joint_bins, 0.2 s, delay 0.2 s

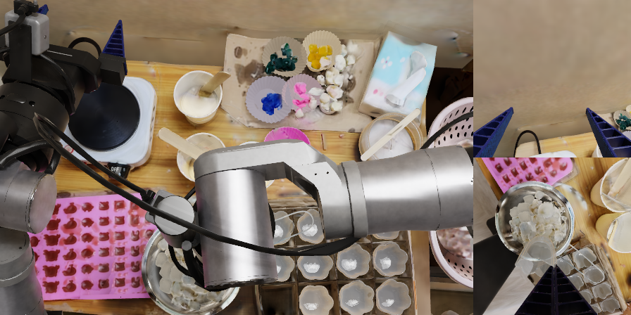R joints -103 -40 76 -116 -97 80 -58, 252 1 163, -1 10 -100, 93 -37 -4, 3. L joints -23 12 12 -128 17 70 92, 539 219 268, 95 -15 -28, -16 -99 -1, 103. Camera 182 -14 946, 25 2 -97, 6 -100 0

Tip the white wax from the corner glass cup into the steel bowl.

135 126 125 121 148 116 123 0 128 128 128 128 128 128 128 255
